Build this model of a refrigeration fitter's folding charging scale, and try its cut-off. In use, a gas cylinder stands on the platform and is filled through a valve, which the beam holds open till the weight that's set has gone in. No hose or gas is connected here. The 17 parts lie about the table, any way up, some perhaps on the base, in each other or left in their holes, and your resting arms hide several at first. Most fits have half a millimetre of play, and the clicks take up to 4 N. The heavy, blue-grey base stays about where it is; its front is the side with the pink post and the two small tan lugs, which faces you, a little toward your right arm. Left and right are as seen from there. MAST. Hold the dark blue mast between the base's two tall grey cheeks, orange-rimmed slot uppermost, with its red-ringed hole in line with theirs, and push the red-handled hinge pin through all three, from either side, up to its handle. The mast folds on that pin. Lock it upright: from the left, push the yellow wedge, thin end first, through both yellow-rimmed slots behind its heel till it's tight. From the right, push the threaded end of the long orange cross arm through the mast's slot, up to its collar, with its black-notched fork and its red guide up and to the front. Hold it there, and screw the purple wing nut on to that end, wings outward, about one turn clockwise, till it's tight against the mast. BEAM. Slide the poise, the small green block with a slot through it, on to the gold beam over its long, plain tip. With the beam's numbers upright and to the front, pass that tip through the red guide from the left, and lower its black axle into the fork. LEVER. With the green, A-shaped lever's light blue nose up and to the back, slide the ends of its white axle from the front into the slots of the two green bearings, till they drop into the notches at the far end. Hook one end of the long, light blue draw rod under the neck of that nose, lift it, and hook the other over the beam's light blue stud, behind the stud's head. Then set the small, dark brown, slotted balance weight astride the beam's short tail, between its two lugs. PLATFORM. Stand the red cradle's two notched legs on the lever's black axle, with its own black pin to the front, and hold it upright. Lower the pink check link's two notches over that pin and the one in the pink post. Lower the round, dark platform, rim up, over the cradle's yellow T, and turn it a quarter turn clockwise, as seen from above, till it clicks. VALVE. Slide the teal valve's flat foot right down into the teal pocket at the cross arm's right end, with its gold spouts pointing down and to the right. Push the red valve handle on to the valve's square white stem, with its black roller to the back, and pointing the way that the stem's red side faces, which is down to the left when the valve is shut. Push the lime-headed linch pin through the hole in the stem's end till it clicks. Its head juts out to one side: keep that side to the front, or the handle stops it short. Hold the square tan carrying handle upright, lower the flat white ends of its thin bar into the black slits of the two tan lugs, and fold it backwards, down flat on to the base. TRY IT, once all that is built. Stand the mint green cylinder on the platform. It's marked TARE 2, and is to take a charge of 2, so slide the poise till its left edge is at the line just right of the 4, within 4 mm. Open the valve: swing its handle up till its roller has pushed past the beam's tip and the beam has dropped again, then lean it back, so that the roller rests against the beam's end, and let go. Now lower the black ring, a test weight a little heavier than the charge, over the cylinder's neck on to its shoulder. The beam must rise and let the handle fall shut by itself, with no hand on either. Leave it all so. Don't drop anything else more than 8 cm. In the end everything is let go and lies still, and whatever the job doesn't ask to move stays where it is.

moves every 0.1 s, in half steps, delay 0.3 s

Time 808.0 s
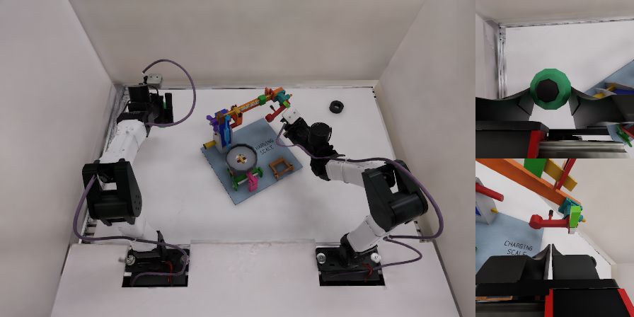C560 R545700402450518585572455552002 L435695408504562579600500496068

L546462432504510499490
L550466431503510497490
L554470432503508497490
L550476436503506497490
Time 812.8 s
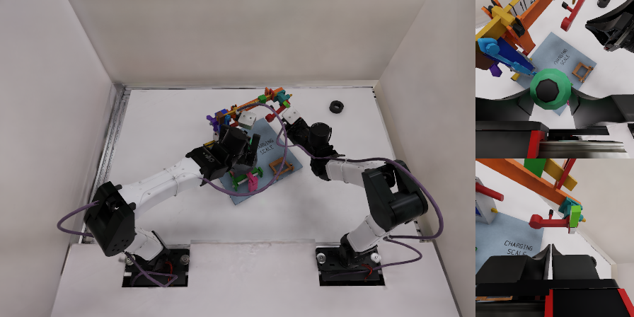C560 R545700402450518585572455552002 L507693371531556577593499464068

L497512497
L497514497
L499512499
L500510500
L501506501
L501506501
L504504502
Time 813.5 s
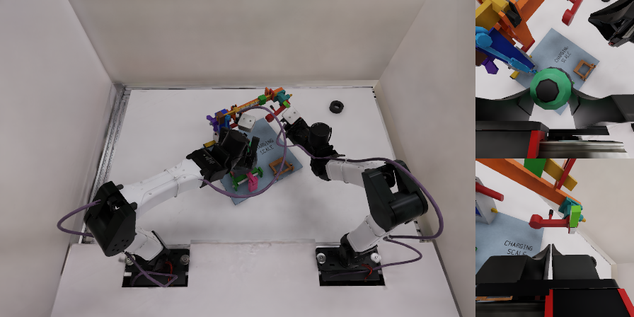C560 R545700402450518585572455552002 L506696371530557576593500464068

L504506502
L503508503
L503506503
L503508503
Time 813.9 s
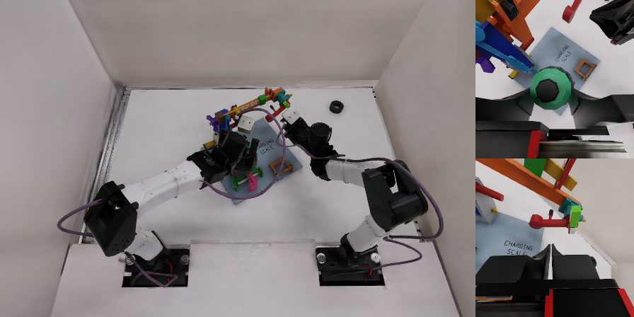C560 R545700402450518585572455552002 L506698371530557576593500464068

L503508503
L503508503
L503508500
L503508500
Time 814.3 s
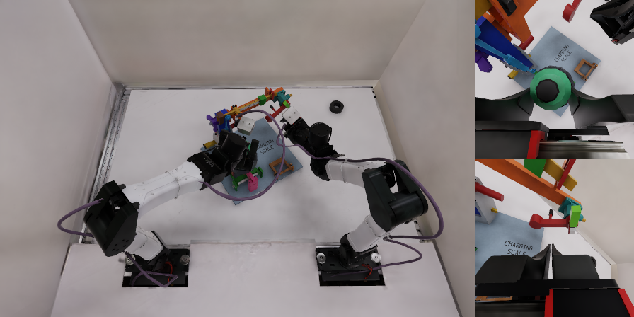C560 R545700402450518585572455552002 L506699371531556577593499464068

L500508500
L500508500
L500508500
L500508500
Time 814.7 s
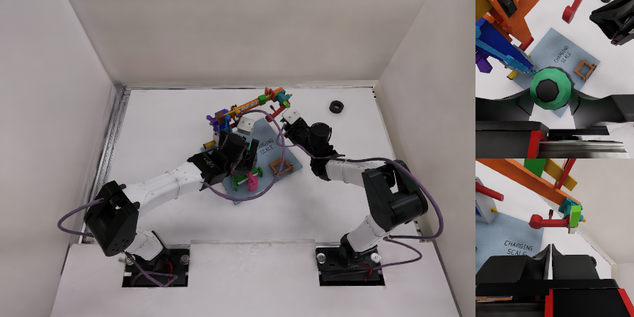C560 R545700402450518585572455552002 L506699371531555577593499464068

L500508497
L500508497
L499508499
L499508499
L500508497
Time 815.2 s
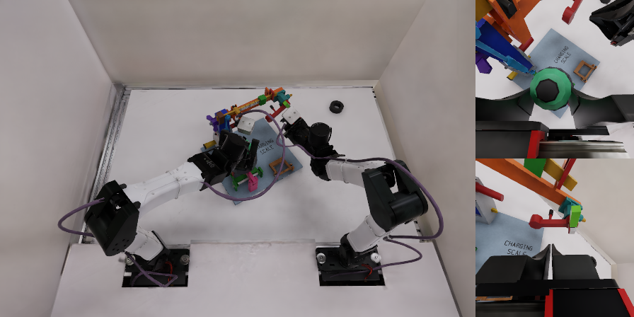C560 R545700402450518585572455552002 L506699371531555578593499464068

L500500500500500500490
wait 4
L500500500500500500525
L500500500500500500525
L500500500500500500523
hold
hold
hold
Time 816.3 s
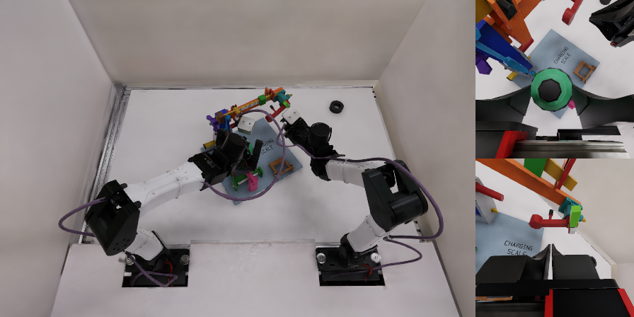C560 R545700402450518585572455552002 L507699372531555578593499464091

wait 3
L492492488
L486482480
L484462471513504496500
L483444464526508489500
L479438460539512486500
L478430465549514479500
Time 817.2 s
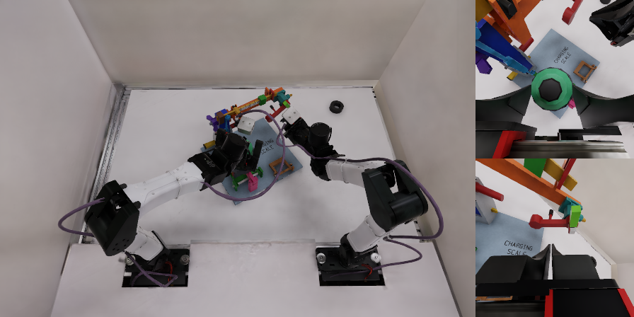C560 R545700402450518585572455552002 L506698371531555578593499464091

L478434468553516478500
L478438468552516476500
L481440468550516477500
L485444470546514479500
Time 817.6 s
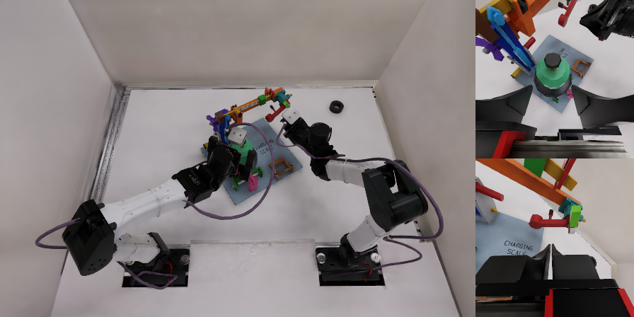C560 R545700402450518585572455552002 L501693362540539583590498457091

L491450476537514481500
L495460480530510485500
L496470484523508489500
L498482483516508493500
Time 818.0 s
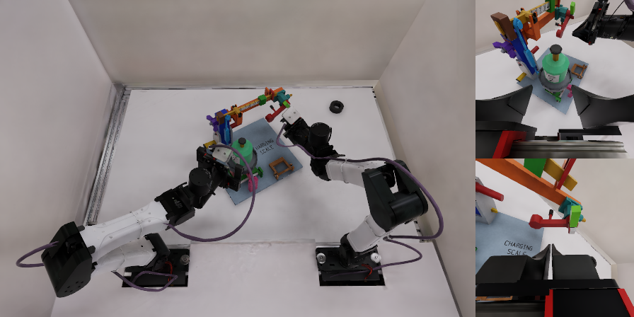C560 R545700402450518585572455552002 L497690357547521586588499452091

L496486484511508495500
L496488484511506495500
L496492484510506496500
L498496483509506497500
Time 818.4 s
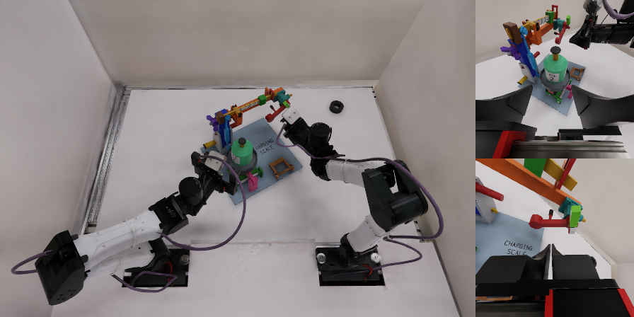C560 R545700402450518585572455552002 L495689354550512586586499450091

L499492487509506497500
L502488493509506497500
L504488496507504499500
L506490497506504500500
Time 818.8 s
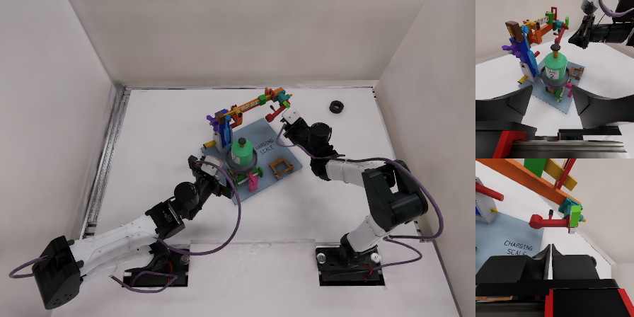C560 R545700402450518585572455552002 L493689352551509585586499449091

L504490499506504500500
L504490499
L506492497
L504494499
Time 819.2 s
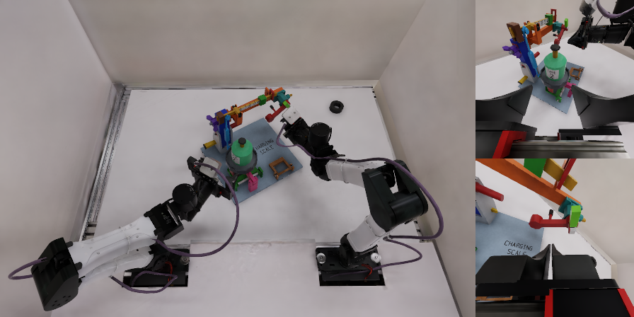C560 R545700402450518585572455552002 L493689351552507585585499448091

hold
hold
hold
hold
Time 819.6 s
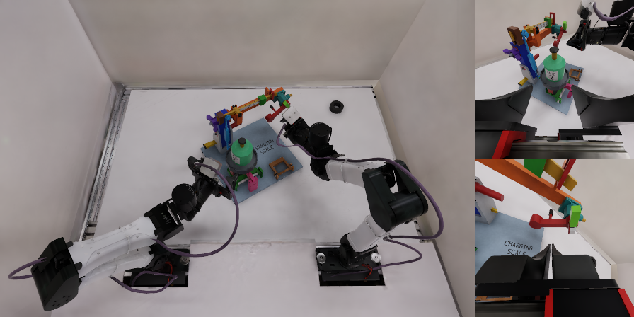C560 R545700402450518585572455552002 L493688351553506585585500447091

hold
R495500513
R491500525500504500500
R486500535
R483500543501504501500
R479506542
R476508539
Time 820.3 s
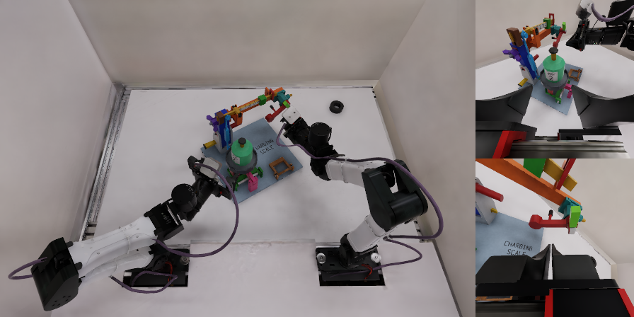C560 R545700403450517585572454552002 L494687351553505584585500447091

R473506539
R472502537
R471496522500500503500
R472494505499500501500
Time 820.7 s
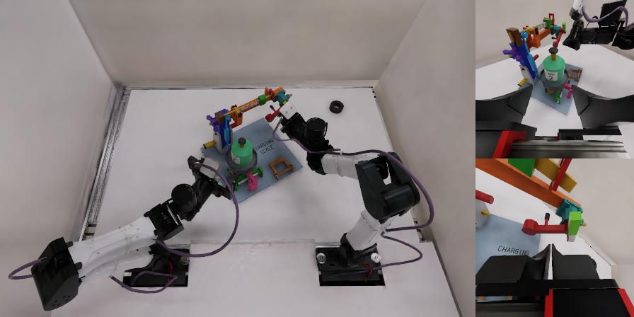C560 R544701408452518586573454551002 L494687351553505584584500447091

R466484493
R463476490
R464466488
R466454488
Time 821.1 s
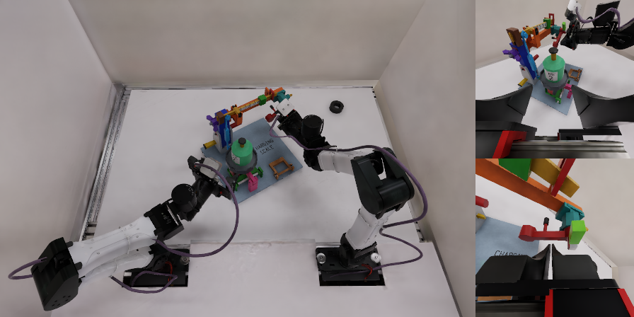C560 R542702411452518586573454550002 L494687351553505584584500447091

R471442489
R475440491501500504500
R479440492
R480438494
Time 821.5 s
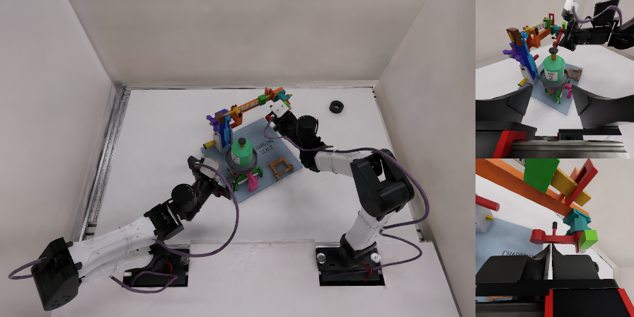C560 R538700409452520585572454551002 L494687351553505584584500447091

R480434497503496506500
R480430499504494507500
R483430502505494509500
R484430504508496509500
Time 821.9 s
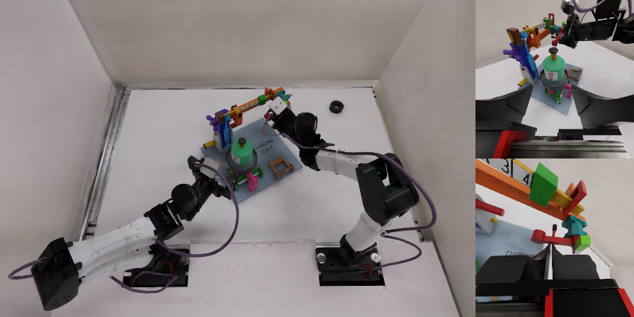C560 R537697407453522585572454552002 L494687351553505584584500447091

R487430504510496510500
R490428507510496510500
R491426508511496509500
R491426508511494509500
